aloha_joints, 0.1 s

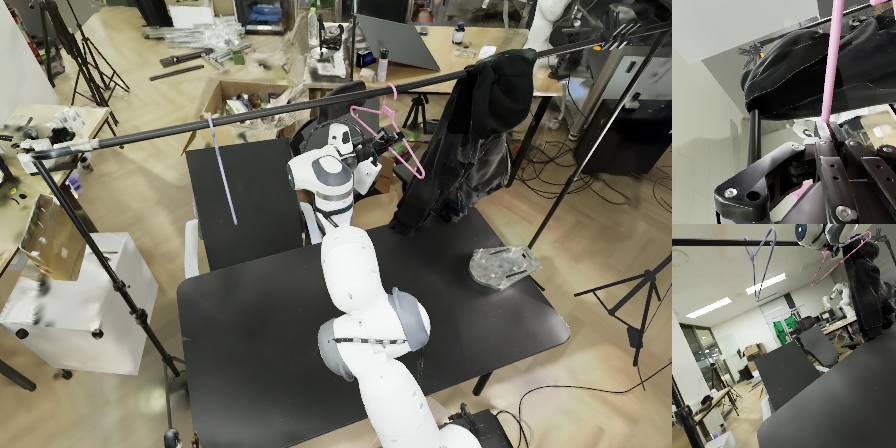R joints 24 37 -38 -66 -70 114 27, 780 -226 634, 24 -97 -3, 34 12 -93, 6. Camera -96 239 1380, 62 -20 -76, -30 -96 1
[0.422, 0.638, -0.655, -1.156, -1.221, 1.995, 0.464, 0.07]

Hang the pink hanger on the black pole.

[0.399, 0.692, -0.649, -1.085, -1.200, 1.962, 0.471, 0.00]
